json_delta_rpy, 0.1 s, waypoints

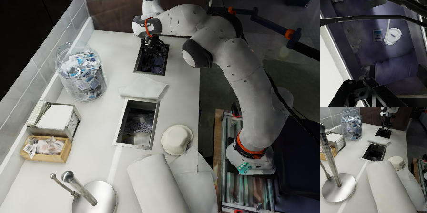R 524 -505 46, 0 -1 -100, -97 25 0, 68. Camera 290 490 917, 11 -58 -81, -98 -19 0

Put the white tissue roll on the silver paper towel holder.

{"arm": {"position": {"x": -8.5, "y": 13.8, "z": 29.5}, "rotation": {"roll": 0.0, "pitch": 0.3, "yaw": 0.0}, "grip": 0.32}}
